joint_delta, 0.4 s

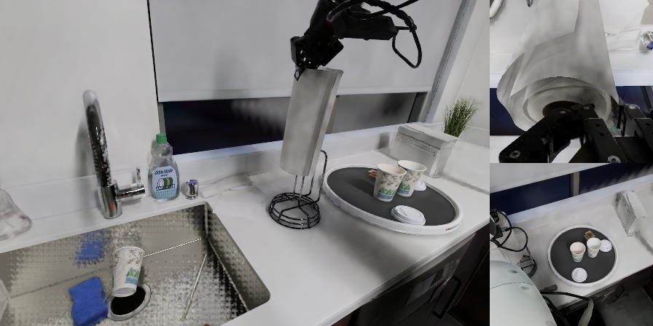R joints 22 -1 -3 -105 -15 134 23, 651 193 421, 53 0 -85, -6 100 -3, 18. Camera 125 554 450, 85 -35 -40, -37 -93 5

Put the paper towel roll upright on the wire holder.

R493493496418482576523482
